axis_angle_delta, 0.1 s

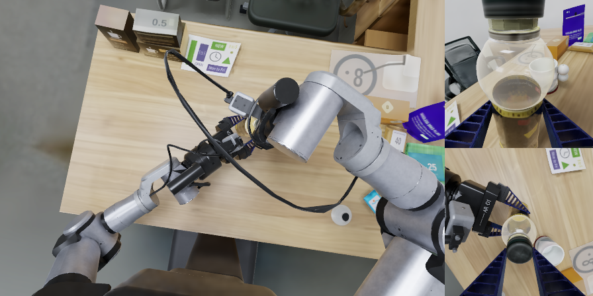R 425 -87 268, 15 16 -98, 94 -32 9, 40. L 445 -74 152, 69 -71 -17, -73 -66 -21, 67. Camera 282 1 908, 10 1 -99, 15 -99 0

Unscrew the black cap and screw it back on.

right position: 0.1 -0.1 0.2; rotation: -0.16 -0.15 0.98 19.7; gripper: 0.0
left position: 0.0 -0.1 0.2; rotation: -0.65 -0.58 -0.49 0.1; gripper: 2.7
